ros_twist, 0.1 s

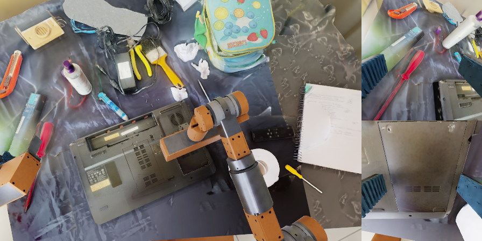R 467 -35 62, -1 0 -100, 35 -94 0, 88. L 466 395 130, 78 0 -62, 30 -88 37, 88. Camera 336 48 800, 28 -8 -96, -5 -100 7

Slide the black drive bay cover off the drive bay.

right_twist: {linear: {x: 0.000, y: 0.000, z: 0.000}, angular: {x: 0.00, y: 0.00, z: 0.00}}
right_gripper: {position: 0.088}
left_twist: {linear: {x: 0.000, y: 0.000, z: 0.000}, angular: {x: 0.00, y: 0.00, z: 0.00}}
left_gripper: {position: 0.088}
